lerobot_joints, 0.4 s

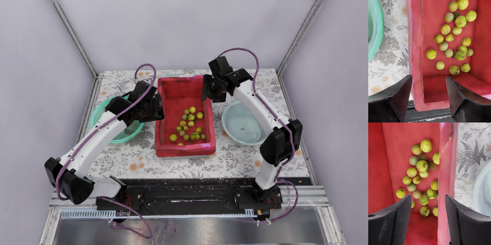R joints 28 104 104 -57 2 31, 379 -91 233, 51 22 -83, 0 -97 -26, 51. L joints -34 78 80 -56 -10 -36, 280 133 248, 59 -18 -79, 3 -97 24, 51. Camera -167 17 956, 50 0 -86, -1 -100 -1
{"right_j1.pos": 27.6, "right_j2.pos": 103.6, "right_j3.pos": 103.7, "right_j4.pos": -57.0, "right_j5.pos": 2.1, "right_j6.pos": 31.1, "right_grip.pos": 59, "left_j1.pos": -33.6, "left_j2.pos": 77.7, "left_j3.pos": 79.6, "left_j4.pos": -55.6, "left_j5.pos": -10.0, "left_j6.pos": -36.0, "left_grip.pos": 59}

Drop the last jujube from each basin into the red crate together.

{"right_j1.pos": 26.7, "right_j2.pos": 100.3, "right_j3.pos": 102.8, "right_j4.pos": -55.1, "right_j5.pos": 4.6, "right_j6.pos": 29.6, "right_grip.pos": 59, "left_j1.pos": -31.9, "left_j2.pos": 77.4, "left_j3.pos": 81.4, "left_j4.pos": -57.4, "left_j5.pos": -8.1, "left_j6.pos": -33.9, "left_grip.pos": 60}
